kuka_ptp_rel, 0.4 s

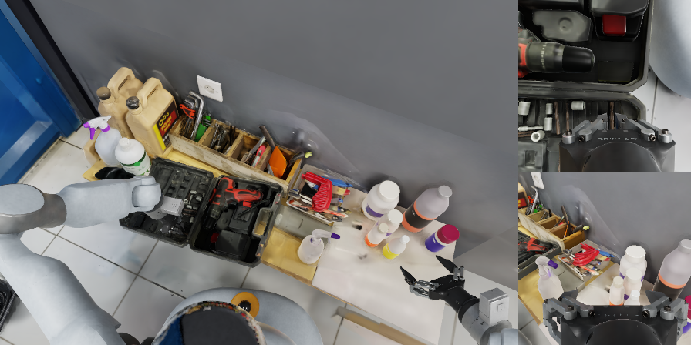R joints -145 49 111 122 56 -29 -46, 297 -452 298, 74 31 -60, 38 -93 -1, 102. L joints -39 -43 115 -95 -38 12 38, 417 241 20, -3 -20 -98, -99 17 0, 13. Camera 22 -46 1209, 48 3 -88, 8 -100 1

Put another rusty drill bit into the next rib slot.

L: PTP_REL {A1 -2.97, A2 -0.48, A3 -0.27, A4 -0.76, A5 -0.40, A6 1.87, A7 2.42}
L: GRIP(12.5)
